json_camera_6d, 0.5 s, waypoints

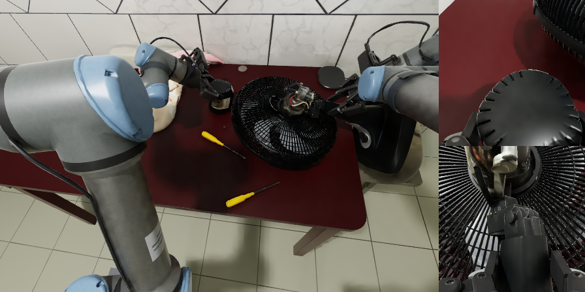R 359 -128 750, -57 34 74, 18 -83 52, 49. L 0 -215 902, 74 19 64, 26 81 -53, 82. Camera 742, -8 -54 -84
{"right": {"position": [0.359, -0.128, 0.750], "rotation": [-0.799, -0.433, -0.417, 0.179, -0.834, 0.522], "gripper": 0.049}, "left": {"position": [0.000, -0.215, 0.902], "rotation": [0.617, -0.562, -0.551, 0.257, 0.806, -0.533], "gripper": 0.082}}

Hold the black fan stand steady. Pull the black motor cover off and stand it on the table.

{"right": {"position": [0.359, -0.128, 0.750], "rotation": [-0.799, -0.433, -0.416, 0.179, -0.833, 0.523], "gripper": 0.009}, "left": {"position": [0.001, -0.207, 0.913], "rotation": [0.615, -0.567, -0.549, 0.256, 0.801, -0.540], "gripper": 0.041}}
